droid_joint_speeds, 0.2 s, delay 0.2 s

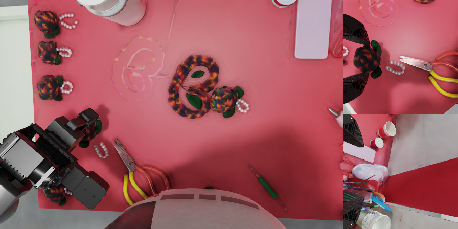R joints 58 -8 -49 -159 -30 44 32, 264 -351 255, 79 18 -59, 23 -97 0, 92. L joints 51 69 -7 -146 -59 17 -71, 130 263 77, 0 -1 -100, -74 67 0, 55. Camera 282 -24 870, -15 12 -98, -1 -99 -12

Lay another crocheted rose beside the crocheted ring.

[0.00, 0.00, 0.00, 0.00, 0.00, 0.00, 0.00, 0.00, -1.11, -0.34, -0.70, 0.22, -0.08, -1.44, -0.36, 0.68]
